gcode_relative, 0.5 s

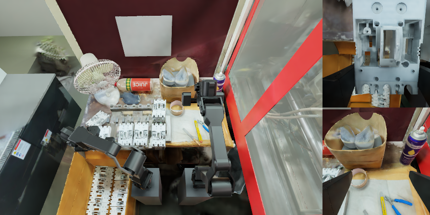R 353 -134 279, 77 1 -64, 1 -100 -1, 86. L 152 370 120, 26 -2 -96, 3 -100 3, 69. Camera -155 33 978, 53 2 -85, 1 -100 -2

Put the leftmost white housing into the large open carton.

T2 G91 G1 X-129.4 Y12.8 Z15.6 A1.0 B1.4 C53.8 S58.4
